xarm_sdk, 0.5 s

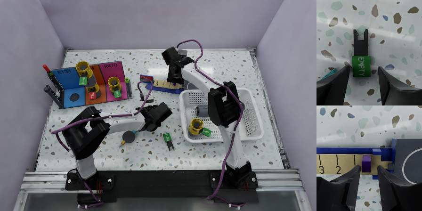R 482 -80 71, 55 -11 -83, -19 -98 0, 28. L 272 61 29, 63 12 -77, 19 -98 0, 51. Camera -165 19 967, 49 -1 -87, -1 -100 0
right.set_servo_cartesian([482.3, -79.8, 70.6, -180.0, -34.1, -11.2])
right.set_gripper_position(281)
left.set_servo_cartesian([272.0, 61.2, 29.1, -179.9, -39.9, 11.0])
left.set_gripper_position(503)

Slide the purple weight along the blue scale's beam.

right.set_servo_cartesian([487.2, -77.2, 64.0, -179.8, -34.6, -11.3])
right.set_gripper_position(224)
left.set_servo_cartesian([271.8, 66.0, 20.8, -180.6, -39.8, 11.9])
left.set_gripper_position(446)
